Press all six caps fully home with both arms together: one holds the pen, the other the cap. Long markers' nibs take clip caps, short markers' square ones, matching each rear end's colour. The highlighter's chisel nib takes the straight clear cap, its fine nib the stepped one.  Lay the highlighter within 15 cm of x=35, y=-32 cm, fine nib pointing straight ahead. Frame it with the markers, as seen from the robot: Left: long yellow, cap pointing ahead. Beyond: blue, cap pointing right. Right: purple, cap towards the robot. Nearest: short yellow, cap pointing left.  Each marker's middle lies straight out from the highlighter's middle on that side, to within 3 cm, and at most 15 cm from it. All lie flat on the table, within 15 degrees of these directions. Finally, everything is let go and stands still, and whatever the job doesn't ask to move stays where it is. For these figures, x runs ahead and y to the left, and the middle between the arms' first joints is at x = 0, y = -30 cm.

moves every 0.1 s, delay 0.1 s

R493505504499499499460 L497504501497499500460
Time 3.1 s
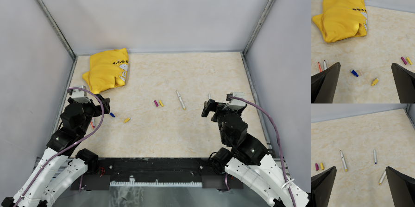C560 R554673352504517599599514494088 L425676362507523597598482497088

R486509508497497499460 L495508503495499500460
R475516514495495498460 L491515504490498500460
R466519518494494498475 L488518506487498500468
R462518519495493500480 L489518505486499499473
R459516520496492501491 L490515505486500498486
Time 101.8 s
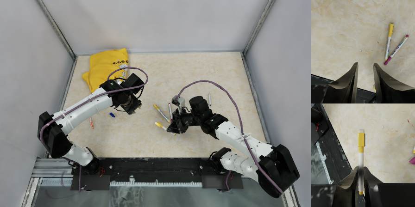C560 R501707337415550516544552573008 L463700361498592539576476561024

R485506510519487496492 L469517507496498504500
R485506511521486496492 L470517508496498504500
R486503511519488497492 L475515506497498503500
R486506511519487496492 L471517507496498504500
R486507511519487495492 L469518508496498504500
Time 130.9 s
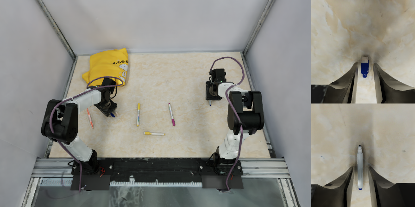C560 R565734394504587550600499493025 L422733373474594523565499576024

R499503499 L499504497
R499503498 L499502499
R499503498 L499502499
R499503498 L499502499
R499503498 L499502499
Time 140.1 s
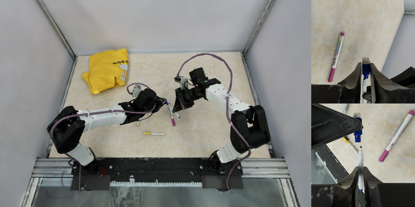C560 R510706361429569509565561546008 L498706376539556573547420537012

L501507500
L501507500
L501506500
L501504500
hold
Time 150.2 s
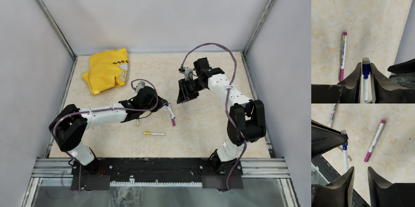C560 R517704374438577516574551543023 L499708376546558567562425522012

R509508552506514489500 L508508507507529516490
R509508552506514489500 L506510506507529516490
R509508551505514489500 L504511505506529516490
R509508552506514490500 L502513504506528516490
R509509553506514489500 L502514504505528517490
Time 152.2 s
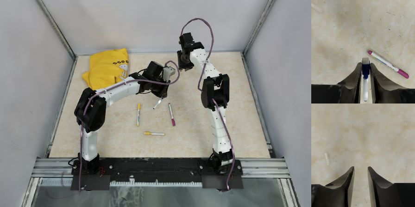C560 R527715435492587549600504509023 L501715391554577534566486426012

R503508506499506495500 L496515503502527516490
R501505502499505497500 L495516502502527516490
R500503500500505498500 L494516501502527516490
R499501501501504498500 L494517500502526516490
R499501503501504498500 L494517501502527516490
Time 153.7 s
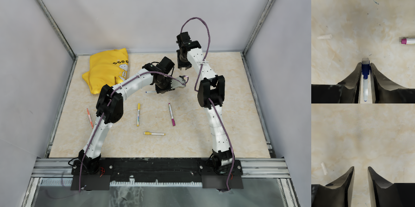C560 R528717438500587549600499502023 L499724401535591521503521402012

L500526493496503502490
L500527492495503502490
L500525492495503501490
L501526492495503501490
L500527491495503502490
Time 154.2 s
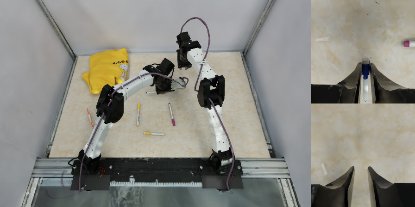C560 R528717438500587549600499502023 L499726402534591522502522403012

L500524492495503502490
L500521492495503501490
L500520491495503502490
L500520490494503502490
L500519490494503502490
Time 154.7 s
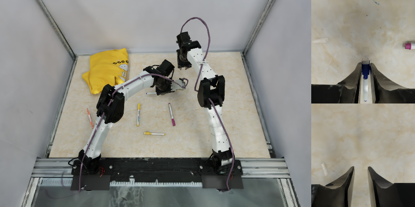C560 R528717438500587549600499502023 L499729402534591522502522403012

L500519490494503502490
L500516491495502501490
L500510492496502500490
L501503493497502499490
L501500496
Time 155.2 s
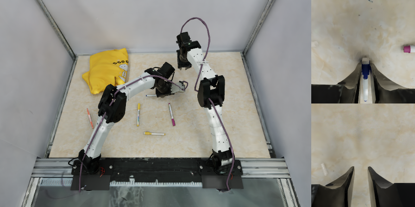C560 R528717438500587549600499502023 L498734400533593518500519402012

L501498498
L500498498
L499498499
L499498500
L499498500
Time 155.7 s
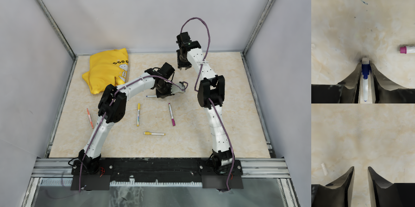C560 R528717438499587549600499502023 L499734399534593516499518402012

L499498500
L499497500
L499498500
L499498500
L499498500
L499498500500499500514
L499498500500499500512
L499498500500499500511
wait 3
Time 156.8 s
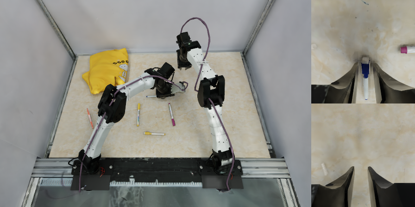C560 R528717438499587549600500502023 L499734399534593517499518402023

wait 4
L499494499
L500489500
L500477500
L502465503
L499458505502497498500
L497455506504495497500
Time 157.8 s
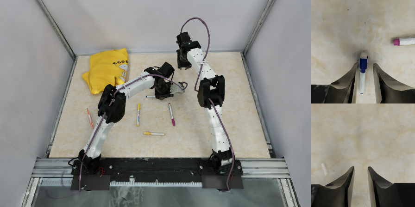C560 R528717438499587549600499502023 L497731397531594513499514401023

L484465502502488497500
L474473499502483497500
R497500499 L463482498501478497500
R493500498500499500500 L457488502502474497500
R494500498 L471491511505479497500
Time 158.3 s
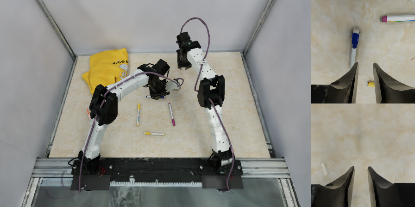C560 R528717438499587549600499502023 L488723391528595512513509401023

R486501495500497500500 L474491513506478497500
R478502492500495500500 L474492512506478496500
R478500493501496500500 L479493510505482497500
R470495493502494501500 L471491511505479497500
R466490494504493501500 L470489513506477497500
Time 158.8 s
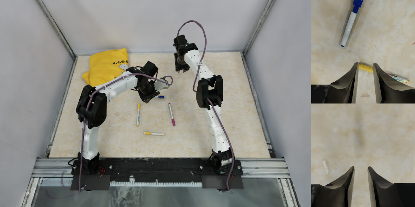C560 R524721435499589546600499506023 L475723388524596516537506407023

R474487496504495502500 L475493510505481498500
R472488494504495502500 L472492510505480498500
R471488493504495502500 L471493511505479498500
R469488493504494502500 L463495506504476498500
R465486493505493502500 L457494505504473499500
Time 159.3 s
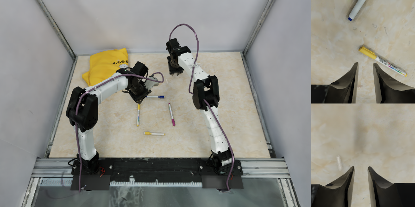C560 R514724432496589545599499513023 L463722385521596519558504419023

R472484496505495502500 L470493510505479499500
R479489497505496502500 L470493510505479499500
R485494499504497502500 L468495509504478499500
R491494501504499502500 L472498507504482500500
R491489503505499502500 L468496507504481500500
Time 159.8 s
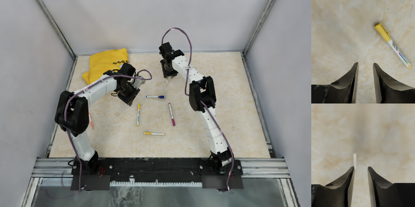C560 R506727429493589544598499518023 L449721382515596521578501437023

R491489505506499503500 L468495507504480500500
R491488503505499502500 L460496504503477500500
R492486503505499502500 L453496503502474500500
R492480504505499502500 L466497505503480501500
R492480504505499502500 L466497503502480501500
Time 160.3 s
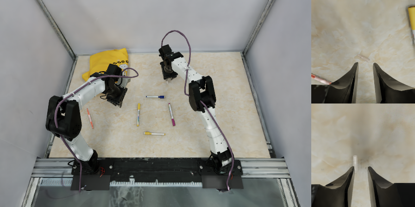C560 R506730429493589544598499519023 L435720379511597523592500460023

R493480503505499502500 L464499501501479502500
R493480503505499502500 L469499501501483502500
R494480503505500502500 L463498501500481502500
R496481503504500502500 L463498500500481502500
R499483503503500502500 L456499497499477502500
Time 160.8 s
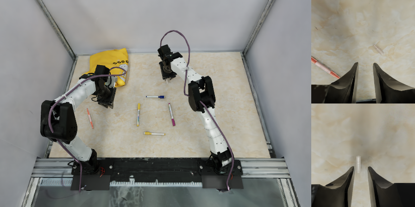C560 R504729429492589546598499520023 L424720377506597523598498482023

R501487503503501501500 L450500495499475502500
R501492503 L463499498500481502500
R502498502 L463499498500482503500
R502502501 L461499497499481503500
R502503501 L466500498499484503500
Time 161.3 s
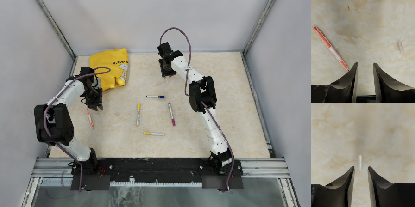C560 R504724430490587549598500520023 L410720373501598520600497508023

R502503501 L463500497499483503500
R502503501 L468500497499484503500
R502503501 L467500497499484503500
R501503500 L472499499500488503500
R501503500 L477503501500491503500
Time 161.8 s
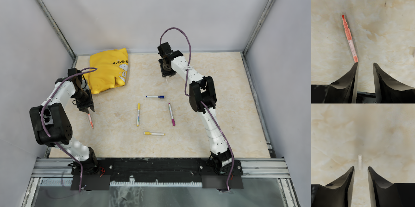C560 R504724430491587549598499520023 L399720370498599517596497529023

R501503500 L481505502500493503500
R501503500 L481507502500493503500
R501503500 L481509503500493503500
R500503500 L484508505500495504500
R500503500 L487510507501497504500
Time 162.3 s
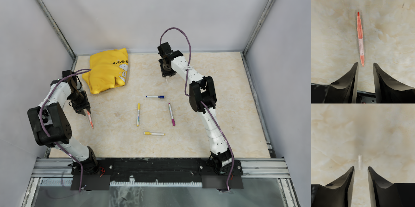C560 R504724430491587549598499520023 L395721368497599515593498538023

R500503500 L488512508501498504500
R500503500 L489514508501498504500
R500503500 L488514509501498504500
R500503500 L488512510501498504500
R500503499 L488510510501499504500
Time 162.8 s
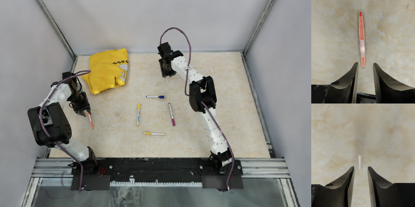C560 R504724430491587549598499520023 L394723368496599515592498539023

R500502499 L488509509501499504500
R500503499 L489508508500499504500
R500503499 L489508507500499504500
R500502499 L489507508500499504500
R500503499 L490506507500499503500
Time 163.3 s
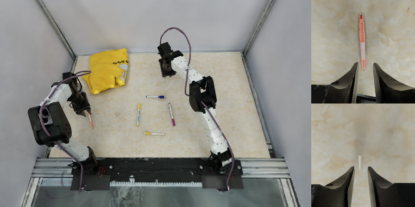C560 R504724430491587549598499520023 L394724369495599515592498539023

R500503499 L492503506
R500502499 L495499505
R500502499 L498497505
R501502499 L499497504
R501502499 L500497503
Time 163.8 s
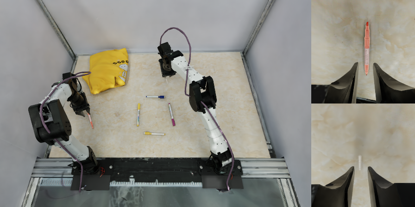C560 R504724430491587549598499520023 L391726370493599514591501541023

R500502499 L500497503
R500502499 L500497502
R500502499 L501498501
R501502500
R500502499
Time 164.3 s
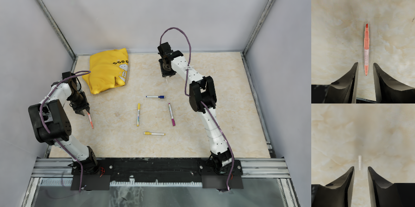C560 R504724430491587549598499520023 L391725370493599515591500541023

R500502499
R499508500 L502506499
R498514501 L502513499
R498519502 L502519499
R498523502 L503523497
R498522502 L504524494
R498517502 L504521495
R497513503 L503518496
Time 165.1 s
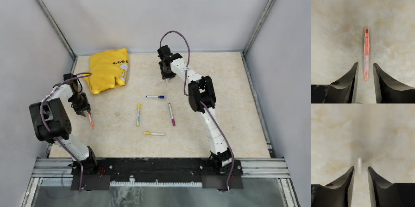C560 R504730430492588548598499520023 L391729371493598516591500541023

R497510503 L503517496
R497510503 L503518494
R498511502 L503518494
R498510502 L503516493
R498508501 L503513494
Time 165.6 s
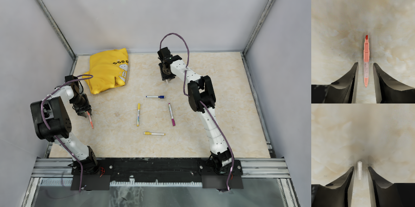C560 R504733430491587548598499520023 L391733372492598517591500541023

R498506501 L504510493
R498504500 L504509493
R499504500 L504509492
R499504500 L504509492
R499504500 L503508493
